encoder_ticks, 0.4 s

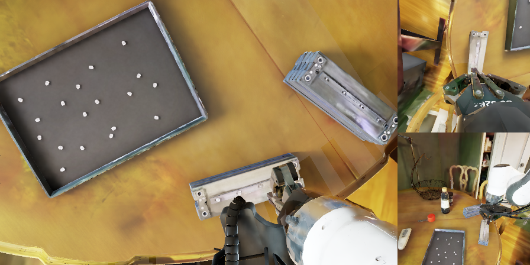R joints -8 12 9 -149 -9 161 81, 434 17 77, 0 -1 -100, 95 31 0, 5. Camera 583 223 681, -9 -15 -98, 2 -99 15
1954,2180,2154,351,1941,3882,2967,5

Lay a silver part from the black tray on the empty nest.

1971,2202,2144,364,1934,3890,2996,0
